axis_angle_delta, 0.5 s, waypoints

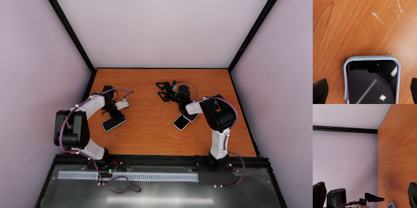R 428 7 145, 56 82 -9, 1 -12 -99, 89. L 289 261 46, 11 -17 -98, -83 -56 0, 89. Camera -118 0 851, 52 2 -85, 2 -100 -2

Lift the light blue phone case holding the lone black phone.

right rotation: -0.06 -0.05 -1.00 0.5
left position: -0.4 0.0 -2.6; rotation: 0.12 0.49 0.86 1.0
